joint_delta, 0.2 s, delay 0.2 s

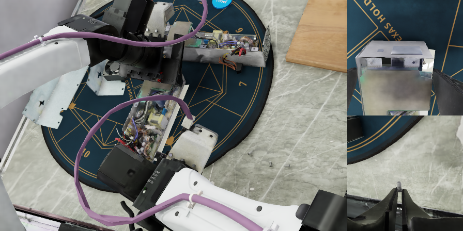R joints 67 96 62 -30 16 82, 159 49 66, 41 29 -86, -22 -89 -40, 5. L joints -25 118 90 -37 -8 -13, 427 123 53, 45 -7 -89, -17 -99 -1, 86. Camera 5 -206 701, 42 36 -83, 19 -93 -31

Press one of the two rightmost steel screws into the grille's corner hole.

R555601569611544530495 L500500500500500500501
